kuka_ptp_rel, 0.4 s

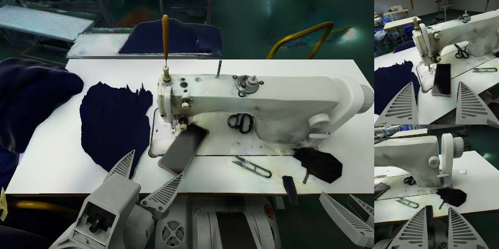R joints -132 -8 -8 -154 22 -54 -29, 368 -178 115, 74 -1 -67, -7 -99 -7, 51. L joints 132 59 -10 -145 -50 33 21, 425 212 147, 76 -23 -61, -38 -92 -13, 103. Camera 304 145 531, 51 0 -86, 1 -100 0

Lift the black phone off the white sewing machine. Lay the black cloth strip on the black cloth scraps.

R: PTP_REL {A1 6.53, A2 1.82, A3 -3.50, A4 6.65, A5 -1.00, A6 -4.22, A7 -2.74}
R: GRIP(52.3)
L: PTP_REL {A1 -12.93, A2 1.38, A3 10.47, A4 7.96, A5 -1.80, A6 1.60, A7 -4.83}
L: GRIP(103.3)
